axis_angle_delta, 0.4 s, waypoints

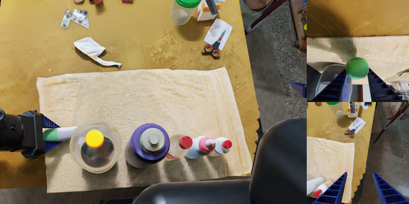R 321 -303 284, 52 12 -84, 23 -97 0, 59. L 231 332 48, 7 -51 -86, 99 14 0, 42. Camera 104 190 860, 27 -17 -95, -4 -99 16

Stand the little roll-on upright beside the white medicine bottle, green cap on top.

right position: 0.0 0.0 0.0; rotation: -0.57 0.27 0.78 0.1; gripper: 6.0
left position: 3.2 -0.4 1.7; rotation: 0.44 -0.03 -0.90 23.8; gripper: 0.0
